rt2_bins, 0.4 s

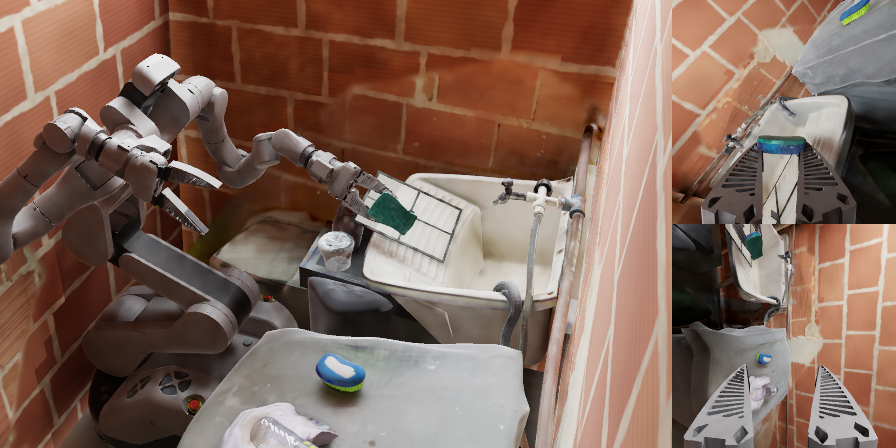R 328 -344 292, 94 -2 -35, 35 -3 94, 119. L 571 105 70, 92 -29 -25, -37 -52 -77, 65. Camera 983 -1406 1088, -28 78 -56, 94 34 0

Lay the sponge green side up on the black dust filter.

0 128 128 128 128 128 128 2 131 143 124 74 141 145 127
